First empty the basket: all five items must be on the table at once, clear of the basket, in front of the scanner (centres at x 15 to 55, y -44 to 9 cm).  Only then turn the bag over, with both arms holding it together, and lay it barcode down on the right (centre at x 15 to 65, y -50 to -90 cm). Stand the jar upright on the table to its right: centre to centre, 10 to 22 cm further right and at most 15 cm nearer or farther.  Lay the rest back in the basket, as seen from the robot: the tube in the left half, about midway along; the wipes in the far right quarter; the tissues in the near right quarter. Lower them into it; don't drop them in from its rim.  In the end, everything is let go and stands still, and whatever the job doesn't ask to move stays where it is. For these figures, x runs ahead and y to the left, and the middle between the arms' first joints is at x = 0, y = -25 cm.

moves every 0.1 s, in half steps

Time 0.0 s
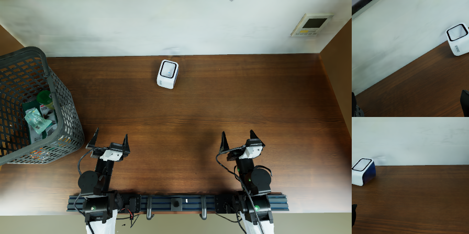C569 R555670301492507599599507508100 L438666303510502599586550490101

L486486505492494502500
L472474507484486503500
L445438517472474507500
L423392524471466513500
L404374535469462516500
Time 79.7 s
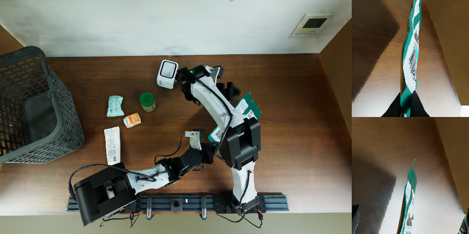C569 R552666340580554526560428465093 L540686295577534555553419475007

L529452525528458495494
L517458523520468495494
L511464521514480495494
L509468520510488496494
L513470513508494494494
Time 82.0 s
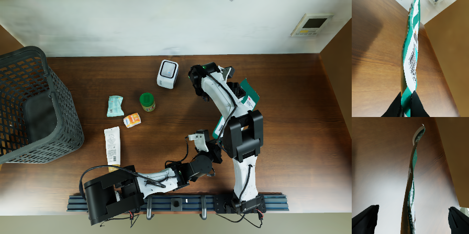C569 R564674343584553514554424464050 L542681298567525570556421475007

R522512495496502494460
R520510495496502494460
R520510495496502494472
R520508493496504494488 L498504500
R518506495496502494489 L496504502
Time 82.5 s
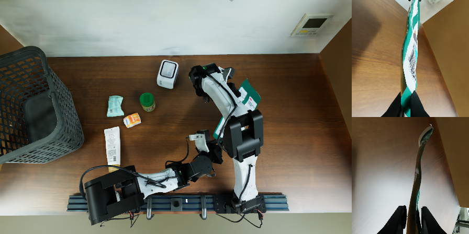C569 R564675343584553514554424464011 L543680298568525569554420474007

R516504497498502496490 L496502504
R514502497498502496490 L494502504
R510498500 L492500506
R508496502 L492500506
R506496502 L492500506
R506496502 L492500506
R506496502 L492500504
R506496502 L494500504
R504496502 L494500504
R504496502 L494500504
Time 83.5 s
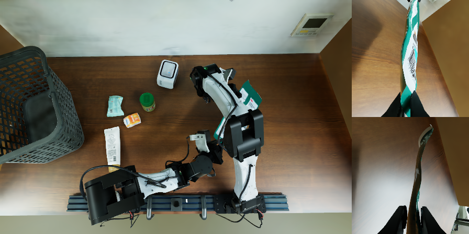C569 R565676342584553512553423465010 L544681297569525568554420474007

R516480495510506507490 L496490504511502511494
R526464491521510517490 L498480502521508521494
R539444480538518530490 L498468504538518534494
R545416472552522541490 L496454506550524542494
R547410472560524547490 L493448512558528545494
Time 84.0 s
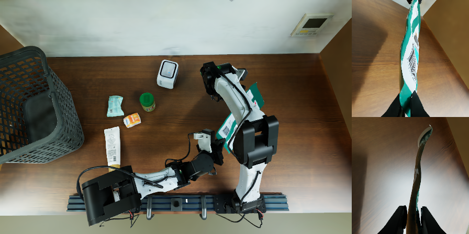C569 R570674339578562511559435452010 L544680297570528566564434461007

R543420472562526549490 L491452516560528549494
R535440476561524551490 L485464523561528551494
R529454479561524551490 L481470525561528551494
R521462485563522551490 L480472531563526551494
R517464487565520551490 L478470533562526549494
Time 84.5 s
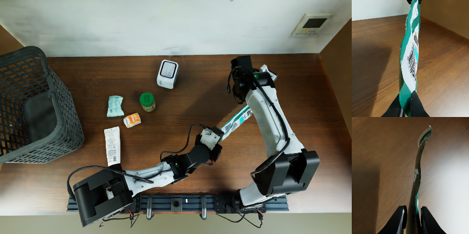C569 R579666335554579529562486423010 L542676303572527564569483430007

R512468491565520551490 L478468539564524549494
R510468496567518551490 L478466541564524549494
R504472500566518549490 L480464543566522547494
R502474502566516549490 L480462543566522547494
R498474506568516549490 L480460543568522547494
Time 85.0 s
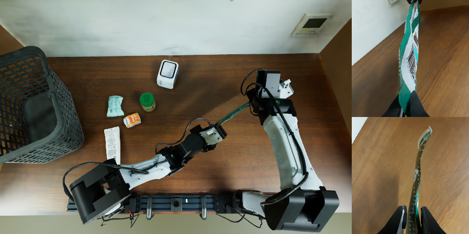C569 R582666335534576556547538420010 L538673312571526565556535425007

R498472506568514549490 L482456543568522545494
R498470506568514549490 L488454539570522545494
R498470504568514549490 L492450534570522543494
R502468502568514547490 L497448528570524541494
R506470496568514545490 L505448522568524541494
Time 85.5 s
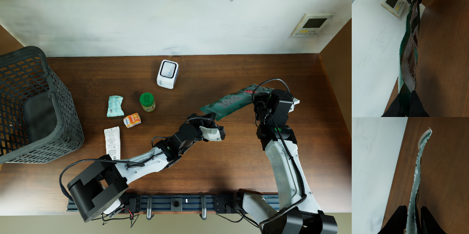C569 R582666337521552583522580445010 L535667320570519568531578446007

R511470489566514543490 L513450511566526539494
R517470481562514541490 L520450505564528537494
R519470475556514539490 L524452495560528533494
R520470469554512535490 L527454487556528531494
R517470469548510530490 L525458479549524526494
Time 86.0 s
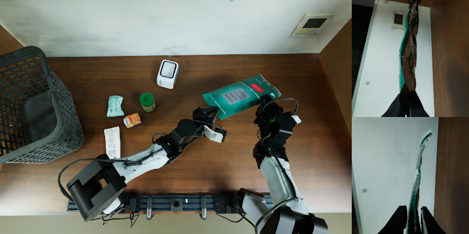C569 R586664334522520596496598480010 L537659322574512566504598479007

R512472467541506526490 L523462473543522522494
R505472478527502519490 L515472477529516513540
R498472490517500513490 L509478484518514507540
R486468499514494507490 L505480488510512500529
R466466506514484503490 L507480486504512496505
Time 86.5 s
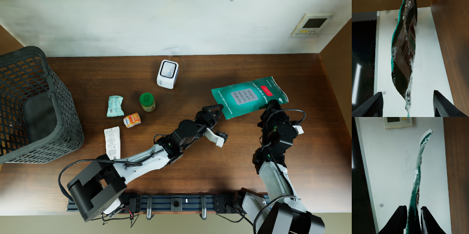C569 R592664329531513594487599491010 L539658320575510565492599494049

R462466508512482503490 L507480486502512494500
R460468508512480501490 L507480484500512492500
R460472508510480502490 L507480486500512492500
R466480508506482502490 L507484486500512494500
R472490507504486502490 L487492473498510496500
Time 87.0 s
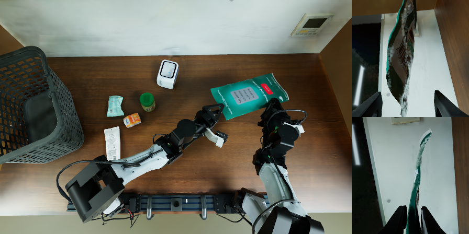C569 R590661329528508596486599496010 L539655319577507563494600495050

R478494507502490500490 L464496460498506498500
R493516516494490494490 L433502447494502500500
R503532526487488489490 L417510446490500500500
R516562541479484481490 L403526475472490503500
R525572553475478475490 L396540501454480506500
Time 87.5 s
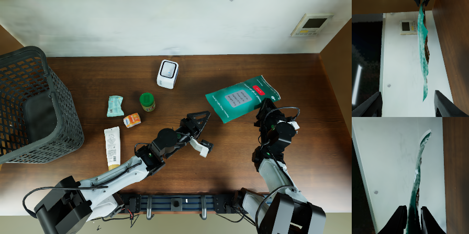C569 R588669333518516597488598486010 L523653312576512564493599489050

R535570560479474471490 L393544527442470505500
R533564564482470467490 L396540537438464501500
R531568563486468467490 L400536547434456497500
R529574561490466466490 L407516555435450491500
R529578555494466468490 L409502559439446487506
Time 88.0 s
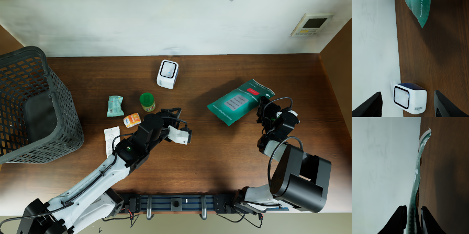C569 R593687345503527596506596473010 L499664319554549568495583444051

R527580551497468472490 L409502559439442487506
R520574535499476478490 L411510556439438489507
R515568521501486484490 L415522556439438489505
R515556511501492488490 L413530554441434489507
R516552507500498492490 L412530552441432491505
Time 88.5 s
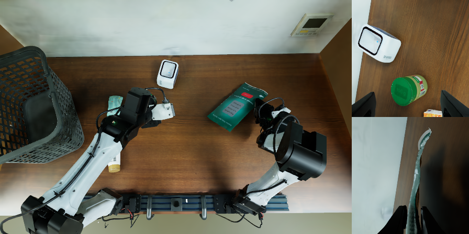C569 R593702349492528596518595474010 L477666328527576559526553419063

R520530507496504502490 L412528550443430491507
R522516509493508514490 L412528552447428491505
R524514509487512523514 L410530552451426490507
R524514505483514527505 L408534551451424490505
R522512503483514521517 L404536549454422492507
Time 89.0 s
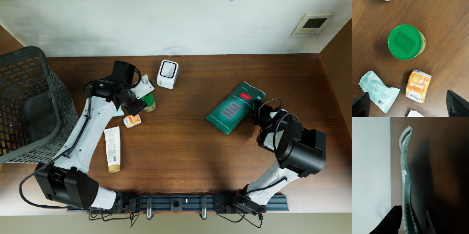C569 R593708349489536593506593464021 L456670337506594534566521428074

R527492511489514511511 L404538549456422492505
R529484513492510502523 L402540549460420492507
R529482513496508494517 L400544549462418494505
R530482501496508490520 L398548547468418494506
R529484487495506488513 L398552545472418493500
